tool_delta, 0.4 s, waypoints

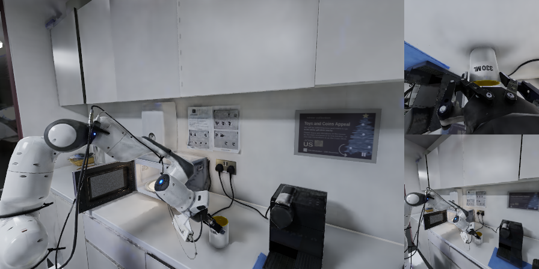R 55 501 757, 60 73 32, -49 2 87, 88. Camera 574, 0 13 99, 100 2 0

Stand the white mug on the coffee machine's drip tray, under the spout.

R490501509498500501496
